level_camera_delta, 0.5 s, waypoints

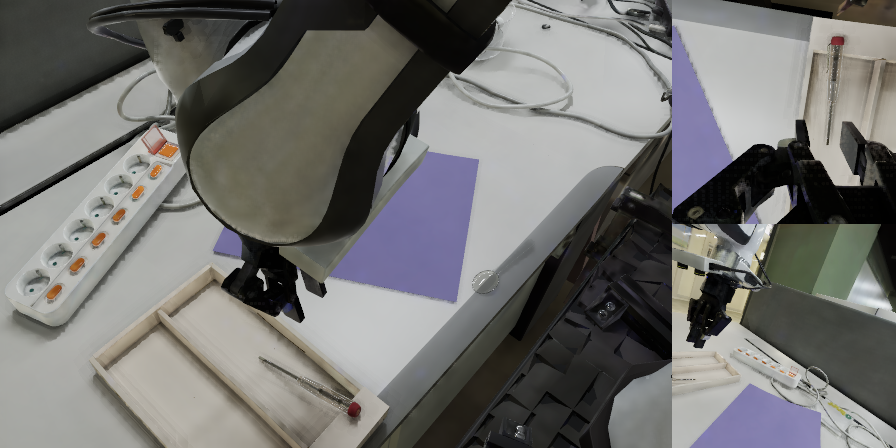R -30 465 294, 15 98 -8, -58 3 -81, 31. Camera 608, 0 77 64, 100 0 0

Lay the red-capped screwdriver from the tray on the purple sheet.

R503569462495497497501
